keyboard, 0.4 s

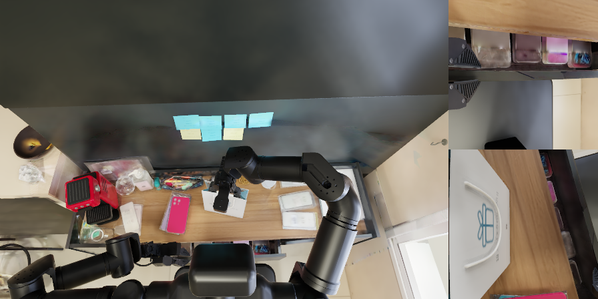R -15 1081 340, -1 100 -2, -97 0 23, 73. L -189 1249 109, 50 87 1, 1 0 -100, 15. Camera 1255, -2 89 46, 100 2 0

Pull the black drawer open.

R> f16 w2 k2 z15 L> s5 x13
